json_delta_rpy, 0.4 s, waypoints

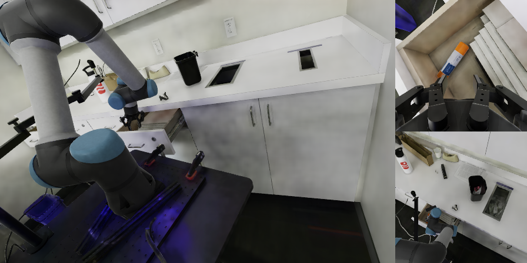R 365 456 -72, -10 34 -94, 91 -36 -22, 45. Camera -154 -511 371, 62 60 -51, 52 -80 -30

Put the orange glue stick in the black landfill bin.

{"arm": {"position": {"x": -9.9, "y": 47.7, "z": -34.8}, "rotation": {"roll": -5.2, "pitch": 3.1, "yaw": -33.1}, "grip": 0.53}}
